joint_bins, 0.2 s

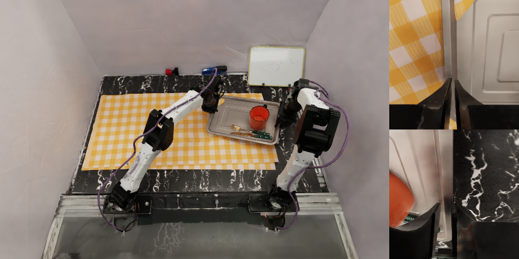R joints -17 113 84 -54 -8 3, 356 -390 64, 17 9 -98, -32 -94 -14, 15. L joints -40 147 136 -47 -5 -22, 451 -73 56, 44 -27 -86, -32 -94 12, 0. Camera -187 8 952, 51 1 -86, -1 -100 -2

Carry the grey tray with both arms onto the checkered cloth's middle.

128 129 129 128 128 128 0 127 128 128 128 128 127 0
